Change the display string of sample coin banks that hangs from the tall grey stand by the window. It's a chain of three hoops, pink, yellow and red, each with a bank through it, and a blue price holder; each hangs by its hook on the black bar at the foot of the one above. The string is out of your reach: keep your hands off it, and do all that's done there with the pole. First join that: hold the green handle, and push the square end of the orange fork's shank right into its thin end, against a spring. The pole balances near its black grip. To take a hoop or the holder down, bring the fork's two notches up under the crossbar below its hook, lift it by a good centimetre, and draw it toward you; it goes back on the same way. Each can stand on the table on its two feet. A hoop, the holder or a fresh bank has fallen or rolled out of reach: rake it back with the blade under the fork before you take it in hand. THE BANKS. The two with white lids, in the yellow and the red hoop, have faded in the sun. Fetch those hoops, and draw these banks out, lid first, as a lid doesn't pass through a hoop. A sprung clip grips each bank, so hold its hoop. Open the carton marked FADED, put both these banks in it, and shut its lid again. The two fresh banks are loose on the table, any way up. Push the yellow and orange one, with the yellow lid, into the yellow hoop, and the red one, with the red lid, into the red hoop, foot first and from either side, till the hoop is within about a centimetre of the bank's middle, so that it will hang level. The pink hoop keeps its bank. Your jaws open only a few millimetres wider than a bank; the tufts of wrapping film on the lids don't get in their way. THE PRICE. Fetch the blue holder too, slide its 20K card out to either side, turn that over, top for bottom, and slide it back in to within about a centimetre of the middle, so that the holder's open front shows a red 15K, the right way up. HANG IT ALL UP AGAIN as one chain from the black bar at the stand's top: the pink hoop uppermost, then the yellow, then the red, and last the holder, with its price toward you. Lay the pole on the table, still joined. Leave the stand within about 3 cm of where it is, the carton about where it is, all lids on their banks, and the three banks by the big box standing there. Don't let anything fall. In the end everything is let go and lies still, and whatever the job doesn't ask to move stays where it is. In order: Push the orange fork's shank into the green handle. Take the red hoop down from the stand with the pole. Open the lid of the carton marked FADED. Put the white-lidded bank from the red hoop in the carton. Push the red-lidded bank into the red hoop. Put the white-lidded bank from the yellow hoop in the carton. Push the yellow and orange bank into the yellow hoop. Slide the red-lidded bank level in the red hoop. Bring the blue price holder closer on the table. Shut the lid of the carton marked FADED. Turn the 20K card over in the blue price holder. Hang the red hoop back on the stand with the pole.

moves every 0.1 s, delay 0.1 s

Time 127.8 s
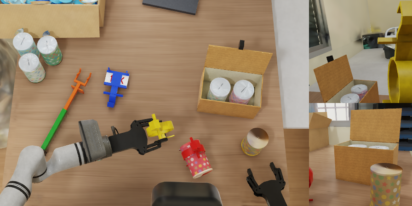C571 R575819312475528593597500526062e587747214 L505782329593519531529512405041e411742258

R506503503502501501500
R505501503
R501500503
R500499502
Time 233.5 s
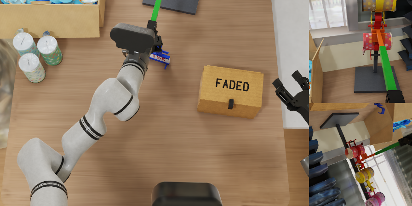C571 R576743350450503587419462455062e627715232 L497767394519557580597501476023e442738296

L501509500
L501511499
L501511499
L500511499
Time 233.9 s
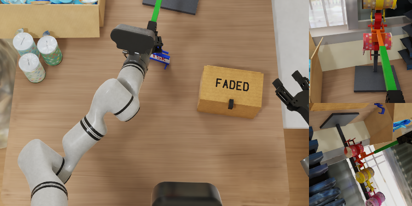C571 R576743350450503587419462455062e627715232 L497770394519557580597501476023e442739296

L500509499
L500509499e496499499
L501510498e495499500
L499510499
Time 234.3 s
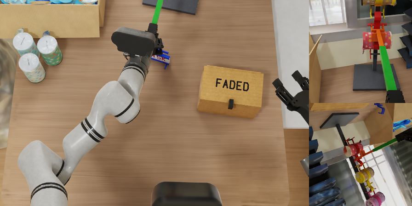C571 R576743350450503587419462455062e627715232 L497773394520557580597501476023e442739295

L498506500
L498505499
L500503498
L500503498
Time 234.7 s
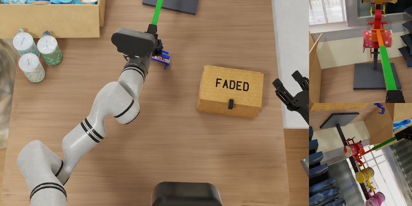C571 R576743350450503587419462455062e627715232 L497774394519557580597501476023e441739295

L500503498
L500503499
L500502499
hold
hold
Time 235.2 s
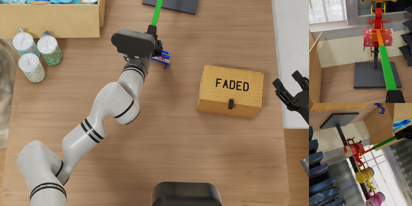C571 R576743350450503587419462455062e627715232 L497774394519557580597501476023e441739295

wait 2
L500500495
L500499489
L498500485
L496500484
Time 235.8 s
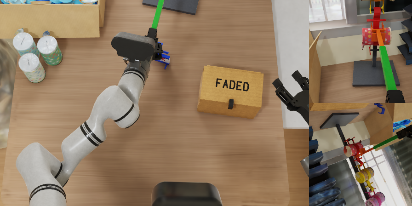C571 R576743350450503587419462455062e627715232 L497774390520557580597500476023e440741293

L492501476
L491501469
L492502479e489504490
L490505480e487505486
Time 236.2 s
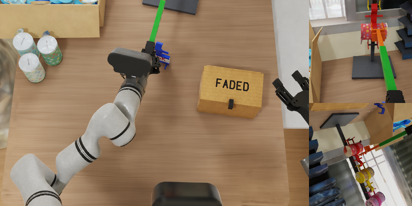C571 R576743350450503587419462455062e627715232 L495775380520557579597500476023e436745287

L488506474502501500490
L490508479
L488510481502500500490
L488510476503501499490
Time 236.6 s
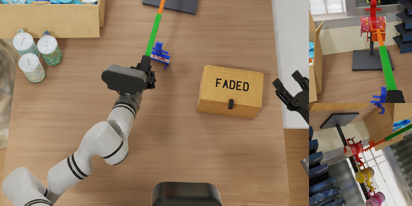C571 R576743350450503587419462455062e627715232 L492777371521555581597500474023e431748279

L490511481
L487510483502500500490
L489511477504501500490
L486517471503501500490
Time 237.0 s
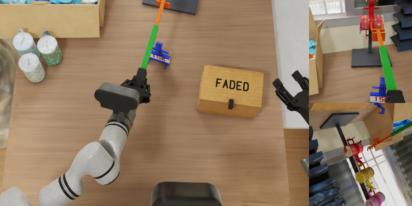C571 R576743350450503587419462455062e627715232 L488783360524552582596500472023e425750264

L484516472503501499490
L485515472
L485516472502501500490
L487515472503502500490
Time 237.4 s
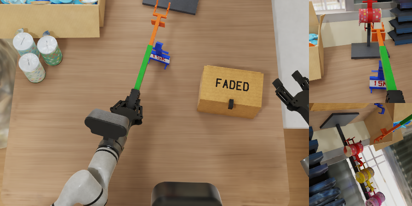C571 R576743350450503587419462455062e627715232 L484788350527549583595499470023e421750248

L486517470
L485517470501501501490
L486516469501502501490
L485517468
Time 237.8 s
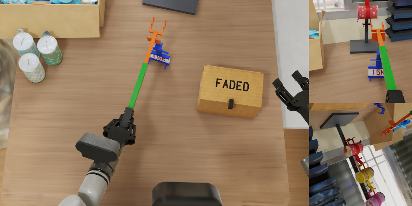C571 R576743350450503587419462455062e627715232 L479794338529547584595499468023e420746231

L486517467499502501490
L491511479
L490514481498501502490
L490518477497501502490
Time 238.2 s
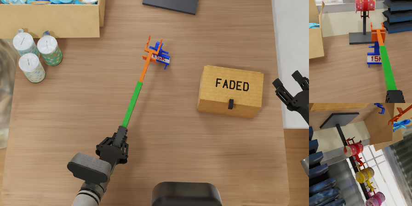C571 R576743350450503587419462455062e627715232 L475799328530548582594500466023e422741218

L487524470496501502490
L491516480497501501490
L494520485496501501490
L495526486496501502490
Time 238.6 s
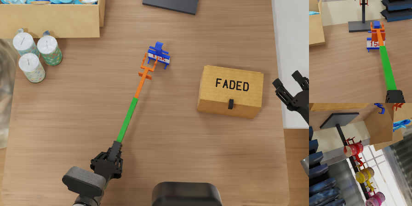C571 R576743350450503587419462455062e627715232 L472808320531553579593500464023e425739212

L493529485495501503490
L498515492
L503505506
L506503514
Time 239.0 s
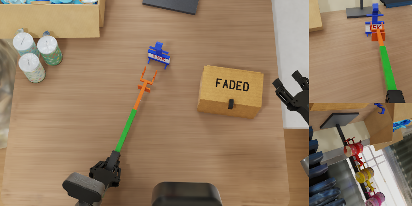C571 R576743350450503587419462455062e627715232 L470816317530557577593501463023e425740214

L506503517
L505503513499500500490
L503501507e493504512
L502500506
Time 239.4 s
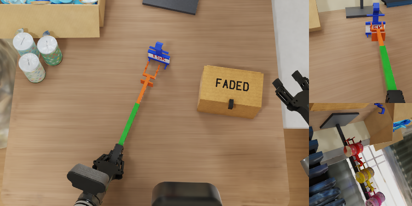C571 R576743350450503587419462455062e627715232 L472816322530557576593501463023e422743219

L501500507
L502500507
L503500507
L502501507
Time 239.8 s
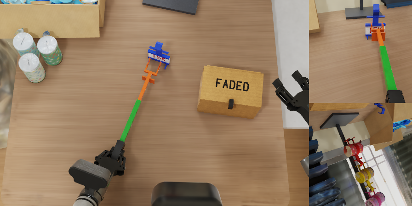C571 R576743350450503587419462455062e627715232 L473816324530557576593501463023e421744222

L502501506
L501500503
L501500501
hold
